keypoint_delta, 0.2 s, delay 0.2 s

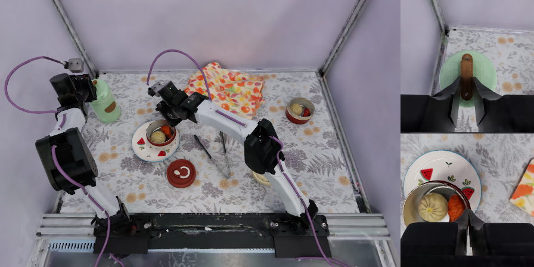R -136 811 553, -50 75 44, 67 0 75, 2. L -442 738 660, -6 34 94, 100 -1 7, 20. Camera 937, -1 86 52, 100 2 0

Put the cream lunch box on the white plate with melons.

R472519510502499504496499498 L499477504482506496521506498
